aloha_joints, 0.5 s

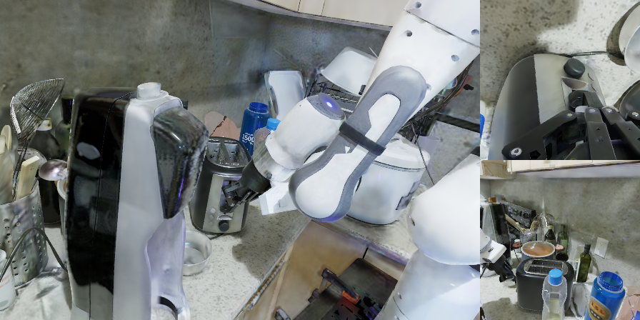R joints -20 -11 28 -172 -7 192 28, 423 55 111, 48 1 -88, 19 97 12, 0. Camera 32 528 514, 58 -70 -41, -71 -68 16
[-0.351, -0.200, 0.491, -3.010, -0.126, 3.344, 0.484, 0.00]

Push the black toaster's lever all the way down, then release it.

[-0.515, -0.093, 0.679, -3.000, 0.018, 3.434, 0.352, 0.00]
